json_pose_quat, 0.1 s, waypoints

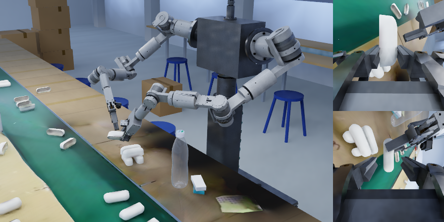R 517 -173 186, 18 76 -62, 35 54 77, 55. L 509 -112 154, 1 -72 -69, -50 -60 62, 32. Camera 1328 1478 926, -53 -78 -34, -83 56 0
{"right": {"position": [0.517, -0.173, 0.186], "rotation": [0.005, 0.200, 0.878, 0.436], "gripper": 0.055}, "left": {"position": [0.509, -0.112, 0.154], "rotation": [0.379, 0.888, -0.236, 0.108], "gripper": 0.032}}

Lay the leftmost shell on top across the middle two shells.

{"right": {"position": [0.524, -0.143, 0.161], "rotation": [0.006, 0.199, 0.872, 0.447], "gripper": 0.049}, "left": {"position": [0.508, -0.112, 0.154], "rotation": [0.379, 0.888, -0.237, 0.107], "gripper": 0.028}}
